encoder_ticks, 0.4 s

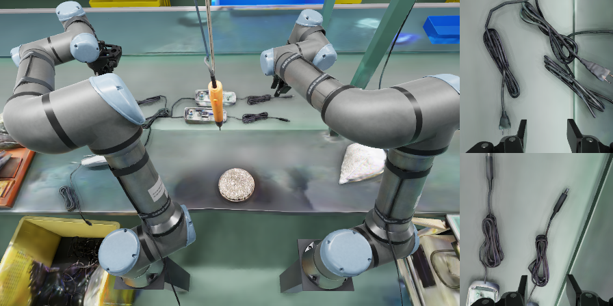R joints -72 -114 -87 -67 104 96, 635 -174 156, -5 24 -97, -98 -21 0, 42. L joints -63 -113 -82 -75 90 119, 633 483 194, -1 0 -100, -100 4 1, 44. Camera -139 -12 983, 50 2 -86, 1 -100 -2
1225,749,1053,1288,3234,3135,42,1336,761,1119,1190,3075,3403,44

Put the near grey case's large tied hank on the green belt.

1225,749,1053,1288,3234,3135,42,1333,788,1100,1183,3075,3400,44
